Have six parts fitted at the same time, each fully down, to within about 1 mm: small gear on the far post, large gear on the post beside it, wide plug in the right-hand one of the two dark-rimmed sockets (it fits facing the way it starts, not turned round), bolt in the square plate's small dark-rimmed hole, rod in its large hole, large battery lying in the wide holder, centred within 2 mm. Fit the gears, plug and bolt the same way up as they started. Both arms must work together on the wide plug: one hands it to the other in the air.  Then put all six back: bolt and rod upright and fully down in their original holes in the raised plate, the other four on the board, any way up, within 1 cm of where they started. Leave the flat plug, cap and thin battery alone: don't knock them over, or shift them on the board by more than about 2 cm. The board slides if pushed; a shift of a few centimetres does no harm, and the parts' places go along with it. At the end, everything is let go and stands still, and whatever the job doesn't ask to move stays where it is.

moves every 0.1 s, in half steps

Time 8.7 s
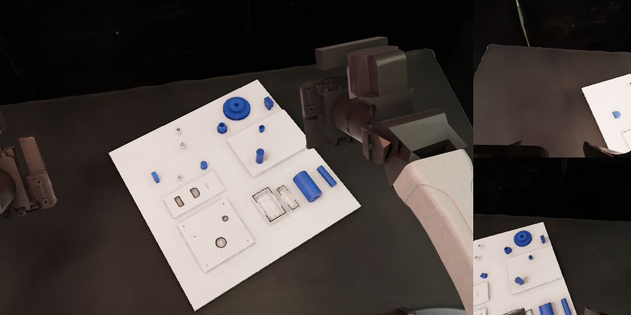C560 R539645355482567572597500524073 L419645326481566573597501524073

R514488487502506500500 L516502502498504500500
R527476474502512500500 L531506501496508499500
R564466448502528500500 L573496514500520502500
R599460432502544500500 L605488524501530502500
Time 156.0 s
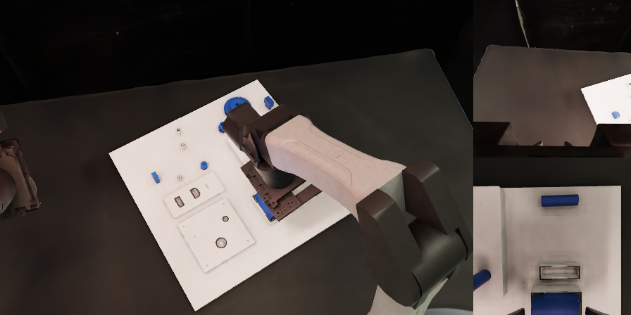C560 R517689339525596515553500415074 L419644326482566573597501524026

hold
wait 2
R500500500500500500460
R500500500500500500460
R500500500500500500460
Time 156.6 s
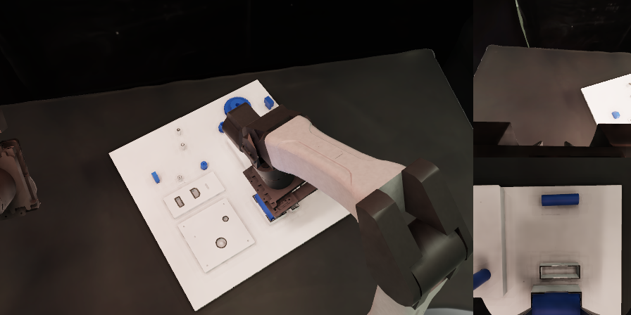C560 R517689339525596516553500415054 L419644326482566573597501524026

R500500498500500500460
R500500498500500500460
R500500498500500500460
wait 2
R500482498503500503490
R501462496507500506490
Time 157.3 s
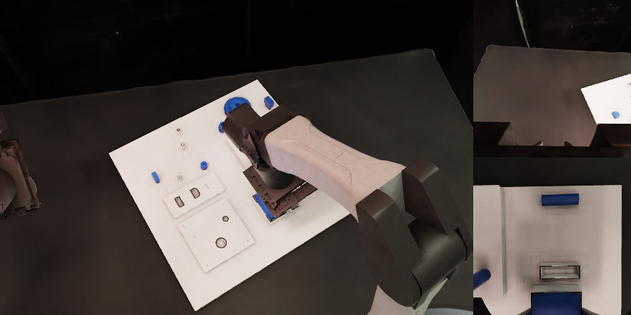C560 R517689339525596516553500415054 L419644326482566573597501524026

R497436503514500512490
R490412514521500515490
R520410530519500513490
R549416545515502508490
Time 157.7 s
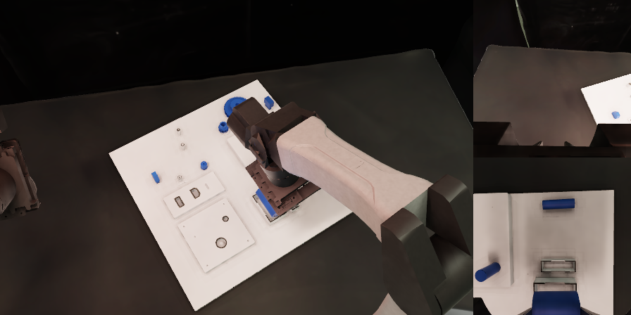C560 R518681339521596520552506415054 L419644326482566573597501524026

R589462559506502501490
R616504565499500494490
R595530550496496493490
R568548523490492491490
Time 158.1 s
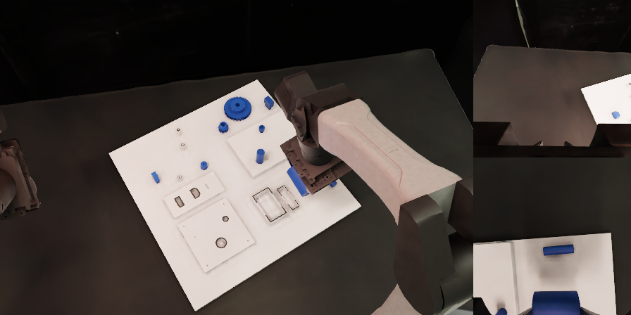C560 R533682348523595520548507412054 L419644326482566573597501524026

R536546505488490491490
R518532500491492494490
R511516505495496497490
R511508507
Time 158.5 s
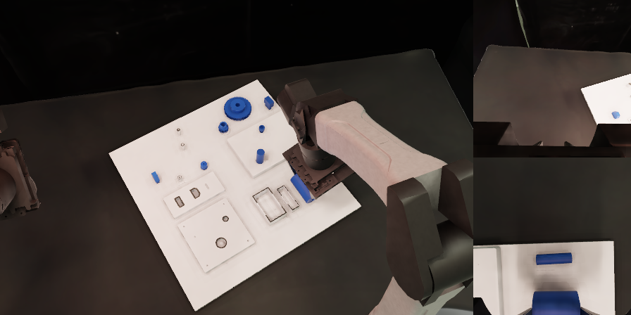C560 R535688348525596515551501414054 L419644326482566573597501524026

R511504507
R511500507
R511498507
R511498507
R511498507
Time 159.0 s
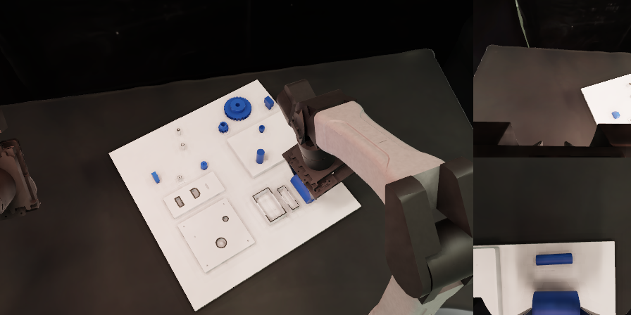C560 R535688348525596515551500414054 L419644326482566573597501524026

R511498507
R509498506
R505498505
R503498505
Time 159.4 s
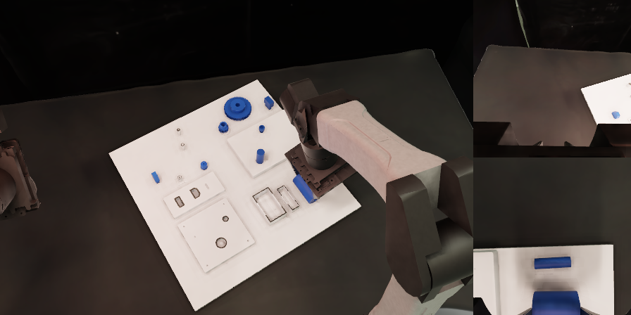C560 R536689348525596515551500414054 L419644326482566573597501524026

R501496504
R501496504
R499496504
R499496504
R499496504
R499496504
R499496504
R499496504
R499496504
R499496504
R499498504
R499498504
R499498504
R499498504
hold
